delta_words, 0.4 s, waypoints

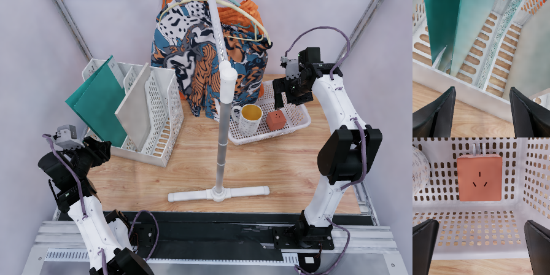R 299 688 558, -12 88 46, 97 1 24, 76. L -367 672 376, 0 26 97, 95 -31 8, 45. Camera 858, -1 86 51, 100 1 0

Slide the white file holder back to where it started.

R right 0 open 1 L right 25 down 21 near 14 tipnear 9 ccw 19 tipright 9 close 1
